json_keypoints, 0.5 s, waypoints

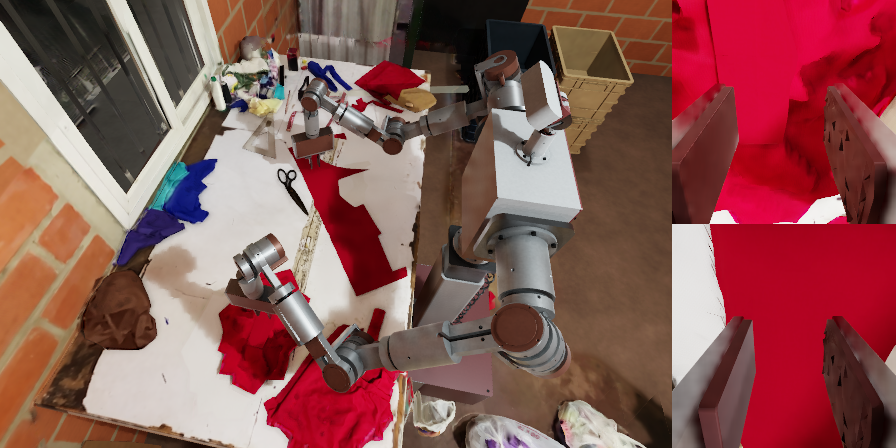R 595 -319 96, 0 0 -100, -87 -50 0, 24. L 600 325 139, 0 0 -100, -100 3 0, 30. Camera 321 656 1183, 10 -54 -83, -98 -19 0
{"right": {"points": [594.9, -318.4, 216.3, 613.6, -308.0, 96.2, 575.6, -329.9, 96.4]}, "left": {"points": [600.1, 324.0, 259.0, 575.1, 325.3, 138.9, 625.4, 323.8, 139.0]}}

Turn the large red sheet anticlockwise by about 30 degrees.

{"right": {"points": [592.8, -320.7, 218.1, 611.9, -310.2, 98.0, 573.0, -332.5, 98.2]}, "left": {"points": [600.2, 323.9, 259.2, 575.4, 325.2, 139.2, 625.6, 323.6, 139.3]}}
